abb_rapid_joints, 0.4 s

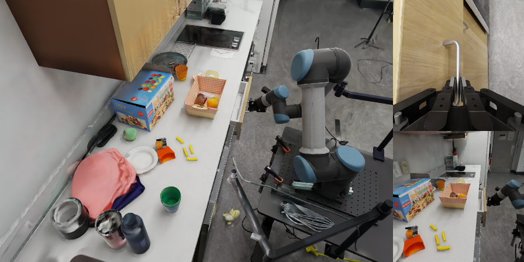R joints -227 -50 123 -193 -71 33, 562 -292 90, 57 -14 -81, -80 -30 -51, 8. Camera 141 890 1188, 39 -55 -73, -81 -58 0
MoveAbsJ [-227.2,-50.4,122.6,-193.2,-70.9,33.3], vmax, fine, tool0;
g_MoveTo 8.0;

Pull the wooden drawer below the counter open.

MoveAbsJ [-227.4,-50.7,123.1,-193.6,-71.1,33.6], vmax, fine, tool0;
g_MoveTo 23.0;
